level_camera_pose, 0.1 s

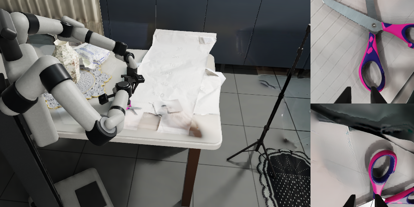R -167 916 975, -7 97 25, -28 -26 93, 14. L -127 916 1083, -6 90 -43, -86 -27 -44, 15. Camera 985, 0 68 73, 100 0 0
R458729494493597525472474593014 L468729521494590457414473456015

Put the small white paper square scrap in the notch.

R458729494493597525472474593013 L468729521494590458414474455014
